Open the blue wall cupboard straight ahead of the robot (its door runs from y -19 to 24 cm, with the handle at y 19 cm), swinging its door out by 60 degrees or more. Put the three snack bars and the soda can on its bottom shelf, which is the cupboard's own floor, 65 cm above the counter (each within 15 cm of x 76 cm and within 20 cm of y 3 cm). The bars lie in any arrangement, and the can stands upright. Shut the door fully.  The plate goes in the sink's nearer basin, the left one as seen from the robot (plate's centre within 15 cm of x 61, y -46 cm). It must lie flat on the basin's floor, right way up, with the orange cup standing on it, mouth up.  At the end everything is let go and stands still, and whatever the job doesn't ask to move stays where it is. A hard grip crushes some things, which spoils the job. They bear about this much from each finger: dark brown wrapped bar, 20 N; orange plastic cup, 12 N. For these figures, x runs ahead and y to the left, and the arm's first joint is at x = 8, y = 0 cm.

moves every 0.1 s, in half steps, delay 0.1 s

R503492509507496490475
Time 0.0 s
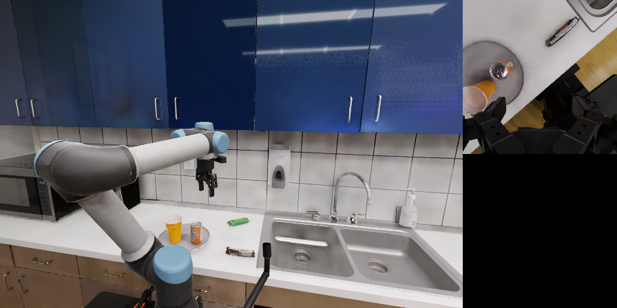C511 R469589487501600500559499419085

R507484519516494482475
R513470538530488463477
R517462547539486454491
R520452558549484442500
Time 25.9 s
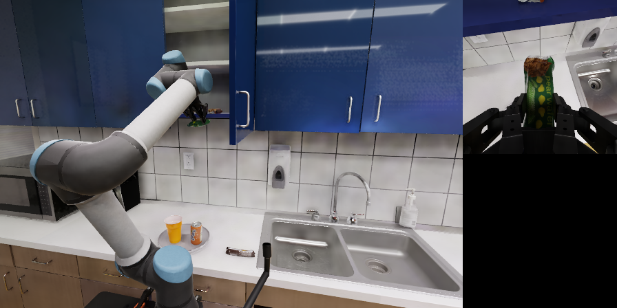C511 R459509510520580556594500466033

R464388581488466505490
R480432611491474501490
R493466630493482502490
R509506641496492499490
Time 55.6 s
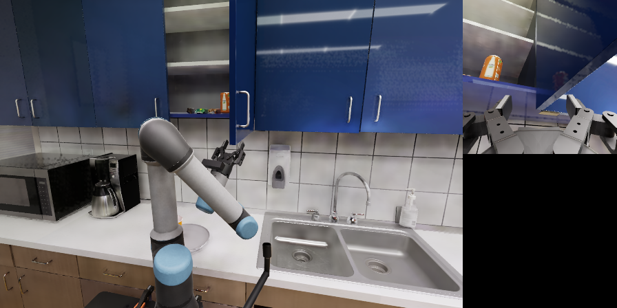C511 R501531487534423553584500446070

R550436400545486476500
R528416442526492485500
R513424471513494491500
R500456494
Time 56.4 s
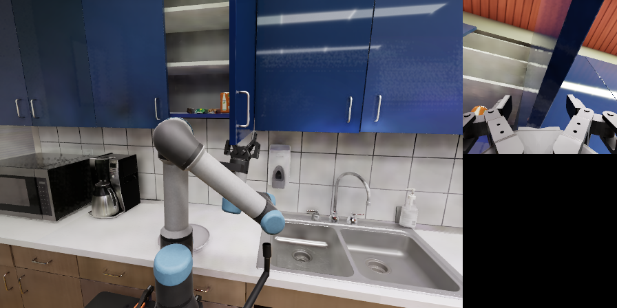C511 R509517471517407534588500453070

R495512496502502501465
R494510498500502500466
R494504500499502502481
R493500502497504501500
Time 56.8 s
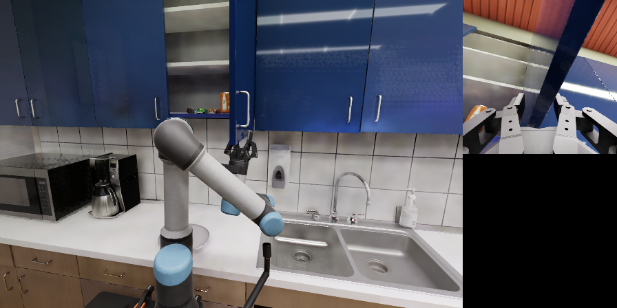C511 R509518471518407533588500452037

R491500501
R489500503497506501500
R489500503497506501500
R479500506495510503500
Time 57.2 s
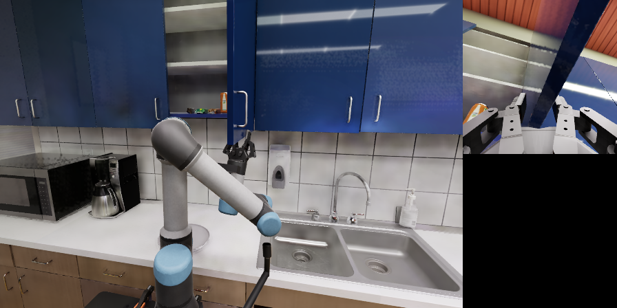C511 R507518471520408534587500450035

R475498507495512503500
R460500515492520506500
R450500520491526508500
R430500537489534509500
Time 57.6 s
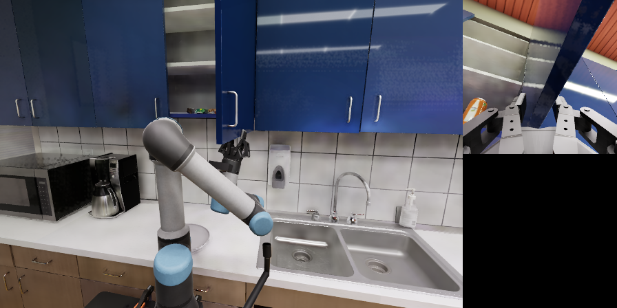C511 R502518473525410535581500442035

R419498546489540509500
R415498558492540506500
R420500561496538505500
R430500570500532500500
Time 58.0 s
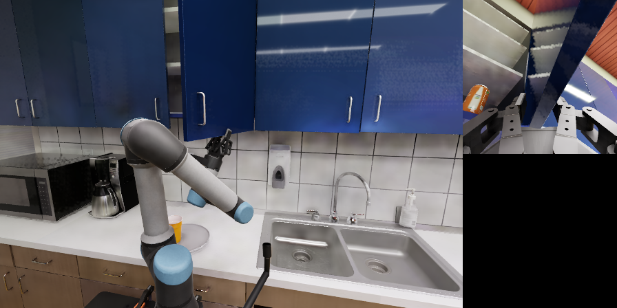C511 R489518481538413532565500424035

R437500577501530498500
R445500583504526493500
R450502587505524491500
R459502592505524489500
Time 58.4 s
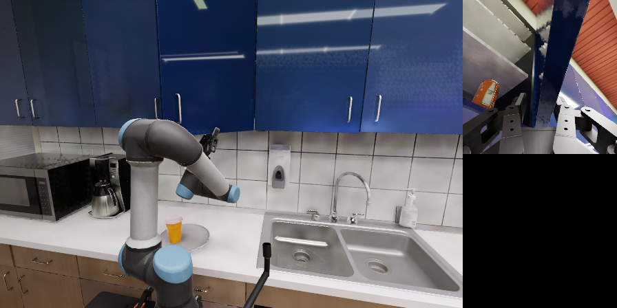C511 R477518495541412523549500413035

R467502594503528490500
R476502597502530492500
R482502599502532494500
R491502589502530494500
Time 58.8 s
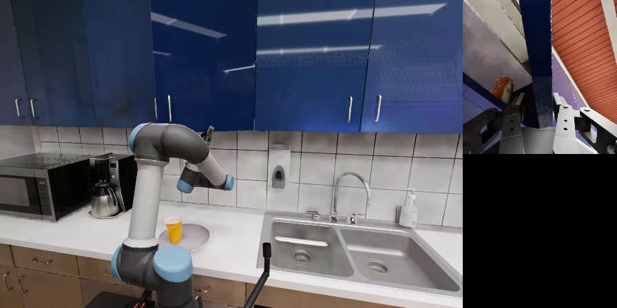C511 R472518512539409514533500406035

R497502579501528496500
R503502564499524497500
R504502556500522500500
R507502546500518500500
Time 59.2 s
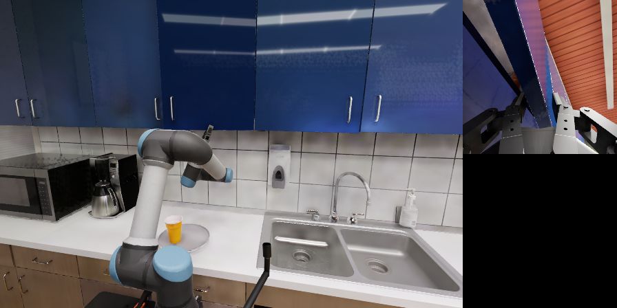C511 R471518526539408506516500401035

R505502539500516500500
R506502529498512499500
R505502525497510501500
R503502518499508502500
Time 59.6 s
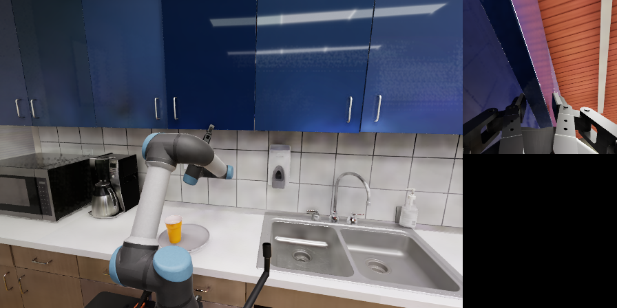C511 R472518532539408503507500400035

R502502513500506500500
R501504509
R502504507
R501502504
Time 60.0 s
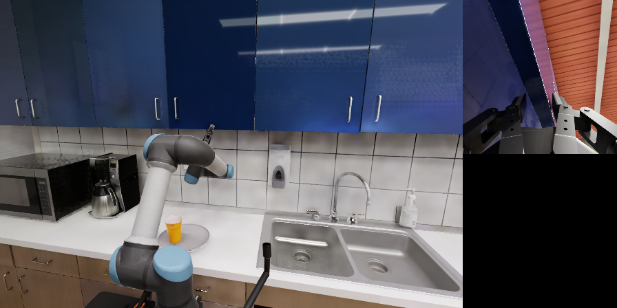C511 R472518534539408501503500400035

hold
hold
hold
R499520497499502502515
R497538495499502502515
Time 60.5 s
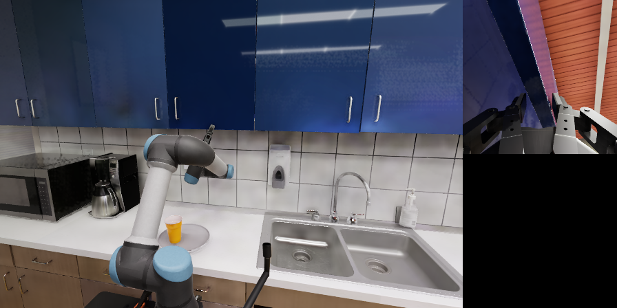C511 R473519534539408501503500400035

R498574493499494502514
R500598494501484503500
R503592497503454509500
R508570502506430514500
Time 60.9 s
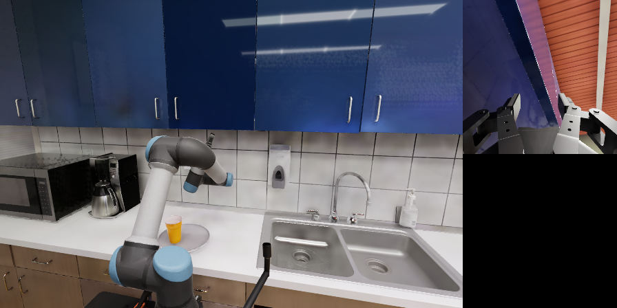C511 R472532533540409503510501400050

R509546505507412519500
R510538503508412521500
R508528500506412523500
R508526500504412522500
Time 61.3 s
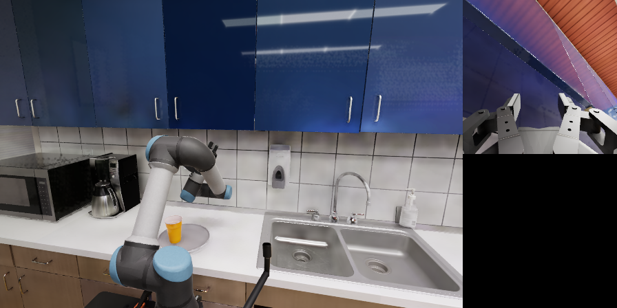C511 R474541534544413522558509419050

R506526500501414525500
R504530499496416528500
R502540494486422538500
R500548492479424542500
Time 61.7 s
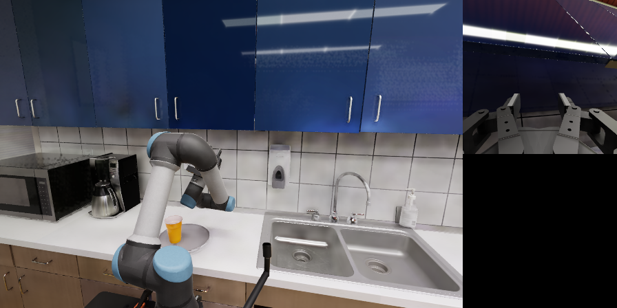C511 R476547534540421547589521460050

R498560487468436551500
R496568486460444555500
R493578481448460559500
R490584478442470559500
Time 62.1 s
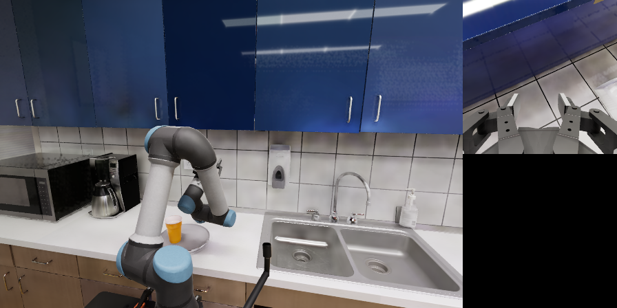C511 R475559533537448577588546488050

R487586473438486558500
R486588471436496558500
R487588469436504558500
R485588466439504556500
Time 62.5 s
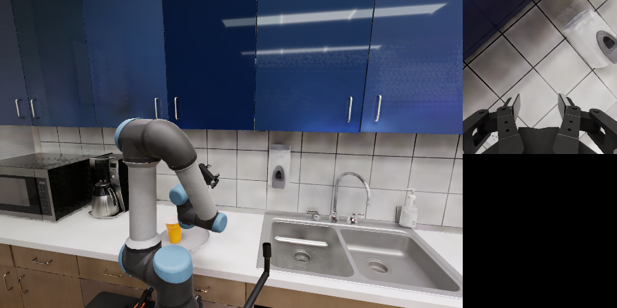C511 R474576529540498591567569472050

R484594464439500556500
R481602461439492556500
R480618456437480554500
R481624452440470553500
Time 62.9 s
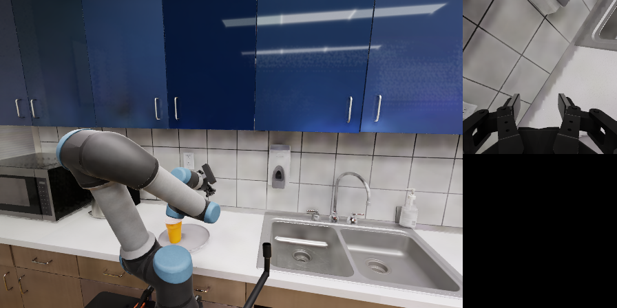C511 R471595522530548582542571443050

R482630449439458542500
R482632449441448536500
R485634447445436521500
R489634448450430514500
